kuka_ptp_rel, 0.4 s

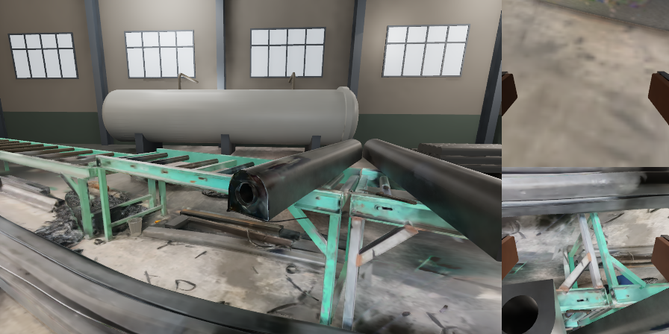R joints 82 38 -14 -116 128 96 -103, 319 -434 851, 56 6 -82, 17 97 18, 74. L joints -81 -88 104 -100 16 46 -20, 634 470 173, 74 2 -67, 1 -100 -1, 74. Torso joints 135. Base. Head 0 12. Camera 112 0 1039, 98 0 -20, 0 -100 1

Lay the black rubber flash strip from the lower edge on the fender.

SET_base({forward 17.4, left 8.8, turn_left 2.21})
